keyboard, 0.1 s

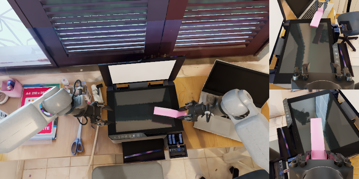R 208 962 304, -53 84 10, 21 2 98, 36. L -104 913 281, 62 78 7, 9 2 -100, 59. Camera 1203, 0 91 41, 100 0 0

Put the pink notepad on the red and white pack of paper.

R> a27 r1 s3 q1 l1 x12 L> d19 f5 w2 e2 x1
